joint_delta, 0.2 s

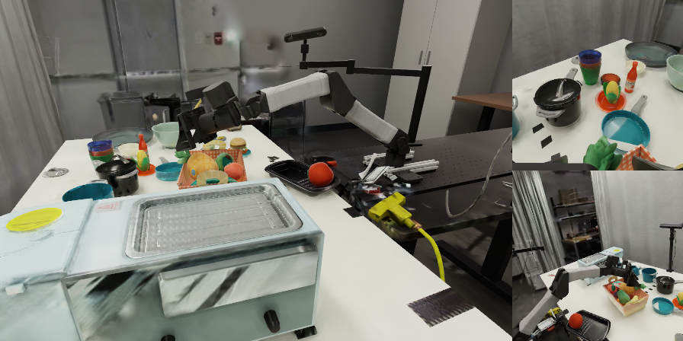R joints -4 149 134 -10 37 15, 669 -139 147, 68 -65 -33, -69 -73 1, 73. Camera 758 749 441, -30 -87 -40, -94 33 0

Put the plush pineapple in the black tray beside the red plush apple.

R493532520512495492500
